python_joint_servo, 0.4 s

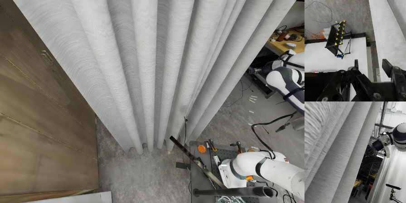R joints 10 -34 -10 -130 1 135 -15, 525 3 563, 61 10 -79, -23 97 -6, 55. Camera -182 588 1143, 55 7 -83, 13 -99 0
arm.servo_j([0.172, -0.586, -0.171, -2.265, 0.025, 2.352, -0.262])
arm.gripper.move(0.055)

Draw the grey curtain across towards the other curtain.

arm.servo_j([0.479, -0.627, -0.461, -2.331, 0.300, 2.508, -0.723])
arm.gripper.move(0.056)
